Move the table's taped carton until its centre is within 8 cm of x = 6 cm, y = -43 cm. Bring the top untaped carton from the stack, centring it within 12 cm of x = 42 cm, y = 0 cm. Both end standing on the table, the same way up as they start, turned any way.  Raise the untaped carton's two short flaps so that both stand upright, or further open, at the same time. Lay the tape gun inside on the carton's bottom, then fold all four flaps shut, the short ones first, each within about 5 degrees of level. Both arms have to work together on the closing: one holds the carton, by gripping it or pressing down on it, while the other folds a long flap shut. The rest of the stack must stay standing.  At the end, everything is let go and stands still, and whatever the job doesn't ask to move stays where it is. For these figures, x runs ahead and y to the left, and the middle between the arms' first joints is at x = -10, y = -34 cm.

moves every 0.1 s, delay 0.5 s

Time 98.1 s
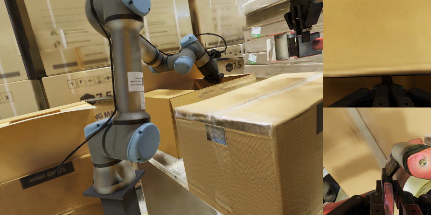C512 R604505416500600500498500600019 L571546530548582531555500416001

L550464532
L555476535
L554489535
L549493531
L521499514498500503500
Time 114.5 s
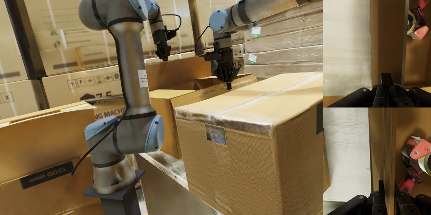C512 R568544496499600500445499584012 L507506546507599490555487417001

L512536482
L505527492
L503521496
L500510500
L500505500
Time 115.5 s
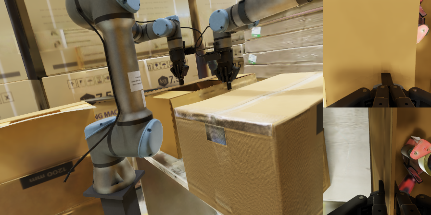C512 R568544496499600500445499584012 L520532526500600500555500417001

hold
hold
hold
hold
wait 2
L500505500
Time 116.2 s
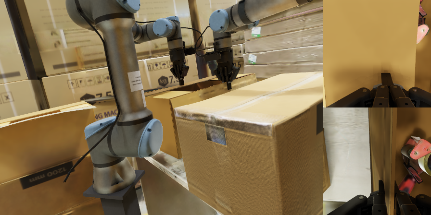C512 R568544496499600500445499584012 L520533526500600500555500417001

L500506500
L500506500
L500502500
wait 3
L500501499
L500500499
hold
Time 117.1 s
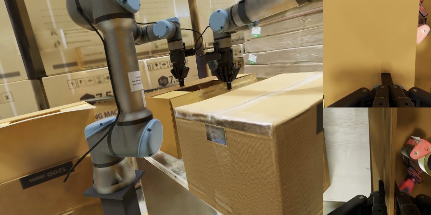C512 R568544496499600500445499584012 L520534526500600500555500417001

hold
L500499499
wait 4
R500501499499500499527
R500500499499500499527
R500488499500500500527
R501475501501500500517
R504461502500500501506
R507456503499501501500
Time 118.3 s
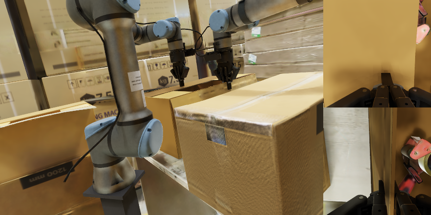C512 R568544496499600500445499584012 L520534526500600500555500417001

R520466508498503505500
R530477512497504508500
R550491520495507513500
R561495524493508515500
R571498528492510517500
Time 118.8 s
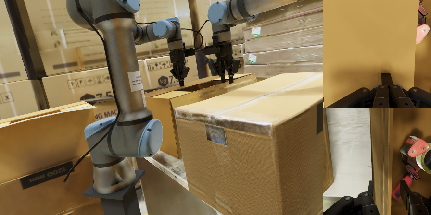C512 R569535496500600500445500584039 L520534526500600500555500417001

R570498528492510517500 L500500500
R570499529492511518500 L500501500
R571499530492510518500
R563506526493509517500
R555514523493507516500
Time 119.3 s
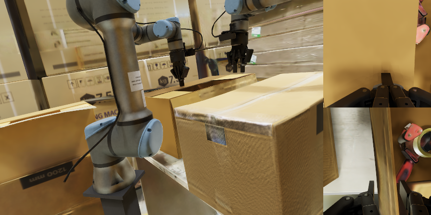C512 R588528503483598493454498589039 L520534526500600500555500417001

R537529516494505514500
R526539513494503513500
R509557506496500511500
R501568504496499511500
R493573500497498510500
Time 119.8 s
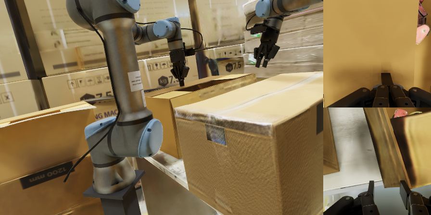C512 R618529516455588486468498595039 L520534526500600500555500417001

R492570501497498509500
R494554500498498507500 L500501500
R496540500498498505500
R499518500
R500509500 L500500500
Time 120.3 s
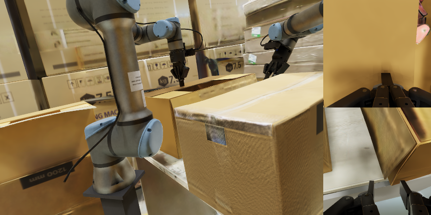C512 R625551520439577481471500596039 L520534526500600500555500417001

hold
hold
R492503494
R483506488
R476506483
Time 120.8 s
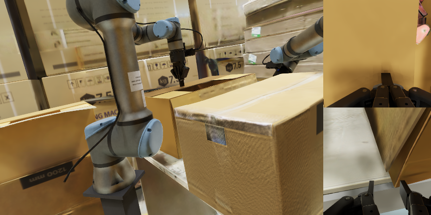C512 R623571520433570477468500595039 L520534526500600500555500417001

R475503484
R484498482
R492495480 L500499500
R505488474
R511485470
R518473465501501500500
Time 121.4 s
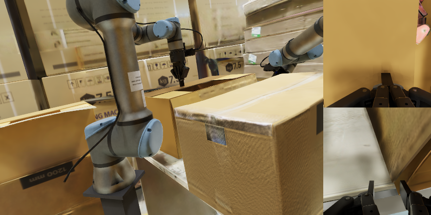C512 R617573516433570477468501595039 L520534526500600500555500417001

R520465463501502500500
R519453464501505500500
R517450466500506500500
R511442474500510499500
R507439480500512498500 L500501500
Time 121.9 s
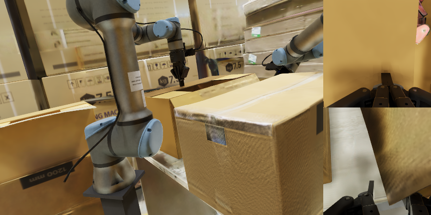C512 R617570505433570477468501595039 L520534526500600500555500417001

R497438493500517498500
R489439501500520498500
R481441510500523497500
R478441514500523497500
R471449523500523495500
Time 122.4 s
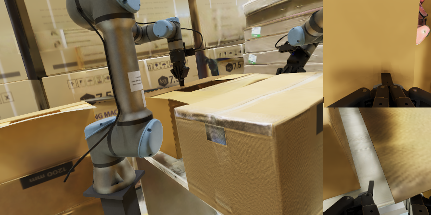C512 R624549490431571484478500597039 L520534526500600500555500417001

R466456529499523494500
R460464535498523492500
R459467537498523492500
R458480540497520492500
R458492540496517492500
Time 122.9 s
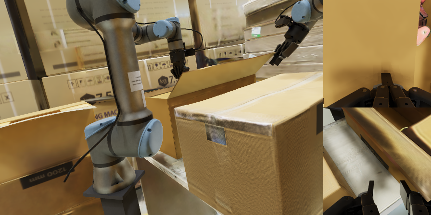C512 R618522493433574506511501599039 L520534526500600500555500417001

R459505542495513492500
R457511543495512491500 L500501500
R460523541495509491500
R463531536494508490500
R470541528494505491500
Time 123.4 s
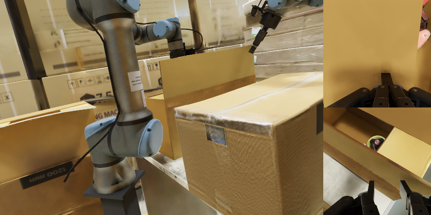C512 R600508509448582525544500590039 L520534526500600500555500417001

R475542522494504491500 L500500500
R485539512496502494500
R491532507497501495500
R497518502
R498508501 L500499500
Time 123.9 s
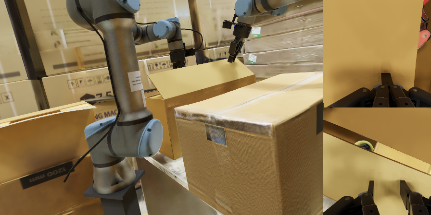C512 R582517527464590525558500582039 L520534526500600500555500417001

hold
hold
R500500500
R500501500
R500502500
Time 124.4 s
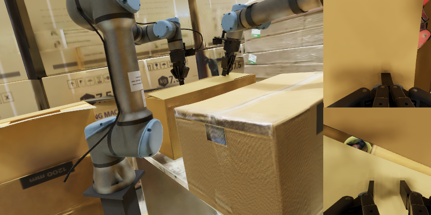C512 R577531531473594521560500580039 L520534526500600500555500417001

R500503500
R500503500
R500503500
R500503500
hold
R500502500
R500502500
R500503500
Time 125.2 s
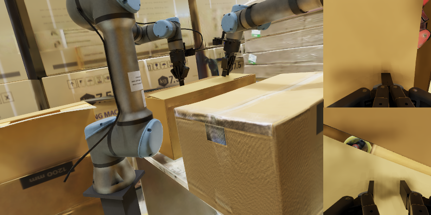C512 R577532531473594521560500580039 L520534526500600500555500417001

hold
R500502501
R500502501
R500503501 L500501500
R500503500
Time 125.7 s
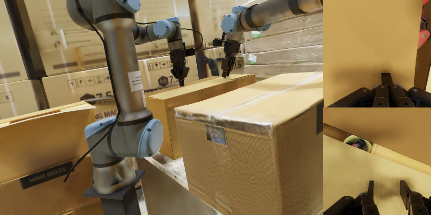C512 R577533531473594521560500580039 L520534526500600500555500417001

R500503500
R500503500
R500503500
R500503500
R500500500
hold
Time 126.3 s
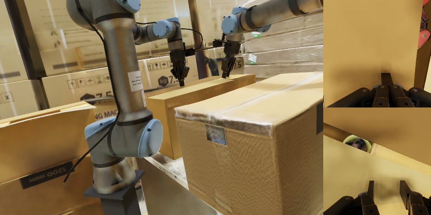C512 R577534531473594521560500580039 L520534526500600500555500417001

R500499500
hold
hold
hold
hold
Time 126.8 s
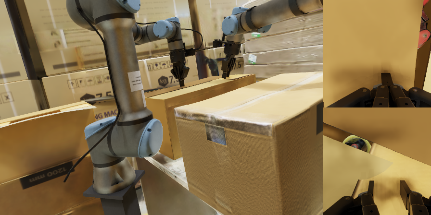C512 R577535531473594521560500580039 L520534526500600500555500417001

R500488500 L500489500
R500475500 L500478500
R506456493501500500540 L495456496500500500540
R513448487501500500540 L490444491500500500540
R521440478500500500540 L483437486501500500540
R525439476500500501535 L480439484501500500540
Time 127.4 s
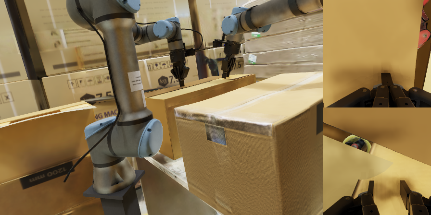C512 R577534531473594521560500580039 L520534526500600500555500417001

R522451478500500501523 L483452486501500500540
R516464484501500500511 L488465490500500500540
R508483492 L494484496500500500540
R504490497 L496491499500500500528
R500497499 L499498500501500500517
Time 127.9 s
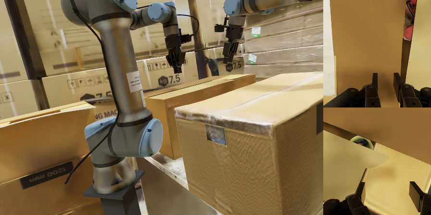C512 R581514526473594521560500580070 L516514522500600500555500417031

R500498500 L499498500501500500505
hold
hold
hold
hold
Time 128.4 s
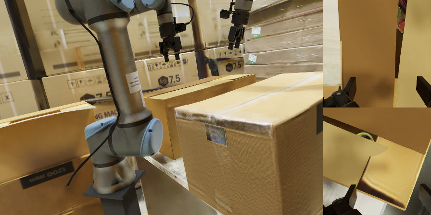C512 R587503521473594521560499580087 L512503519500600499555500416086

hold
hold
hold
hold
hold
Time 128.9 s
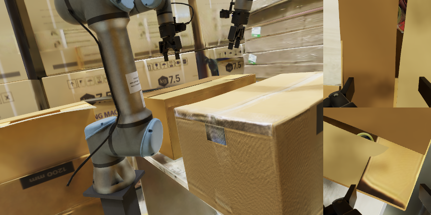C512 R586503521473594521560499580087 L512503519500600500555500416088

hold
hold
hold
hold
hold
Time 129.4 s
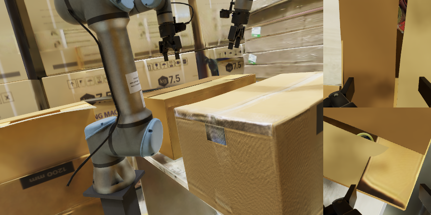C512 R587503521473594521560499580087 L512503519500600500555500416088

hold
hold
hold
hold
hold
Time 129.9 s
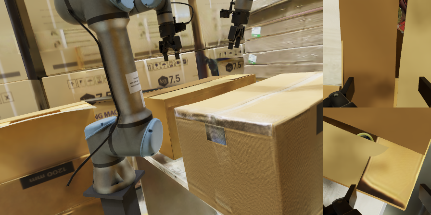C512 R587503521473594521560499580087 L512503519500600500555500416088

done
